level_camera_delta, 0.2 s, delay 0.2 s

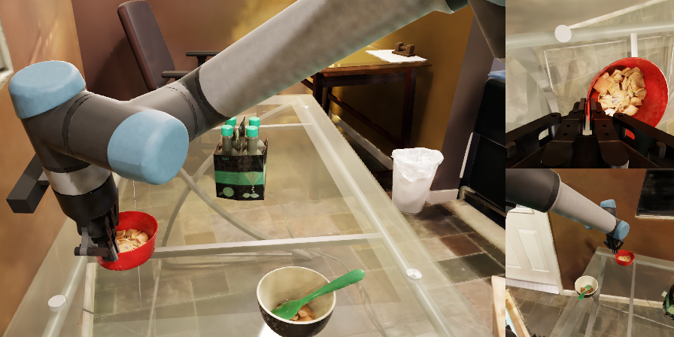R -220 402 527, 1 96 27, 4 -27 96, 4. Camera 497, 0 45 89, 100 0 0

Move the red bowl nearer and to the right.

R582489520500500500496
